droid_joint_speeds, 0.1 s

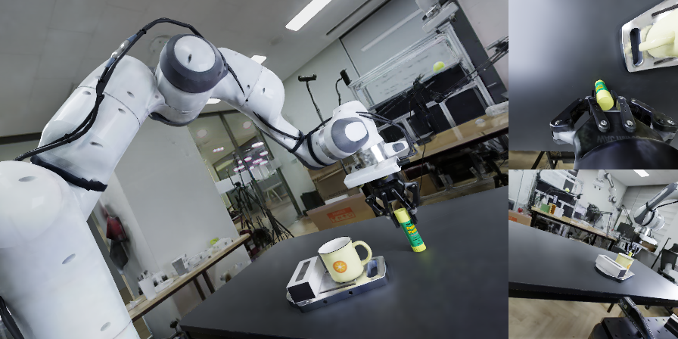R joints -15 50 -1 -88 1 138 -18, 677 -184 81, 0 0 -100, -4 100 0, 37. Camera -54 -478 339, 72 69 6, 64 -63 -44

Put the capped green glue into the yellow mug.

[0.00, 0.00, 0.00, 0.00, 0.00, 0.01, 0.00, 1.00]
